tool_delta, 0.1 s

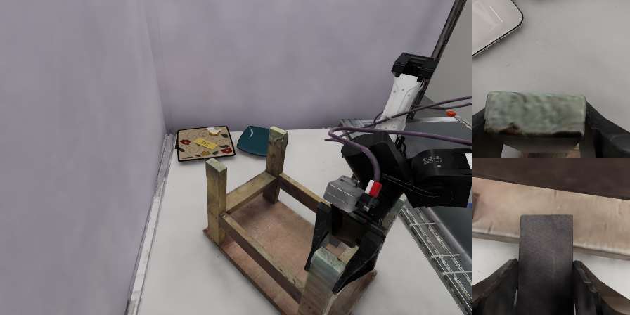R 271 608 466, -56 43 -70, -77 2 63, 37. L 137 415 233, -69 32 -65, -68 2 73, 48. Camera 644, 0 61 79, 100 0 0

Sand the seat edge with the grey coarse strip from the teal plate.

R491461498509498487463 L500500500500500500457
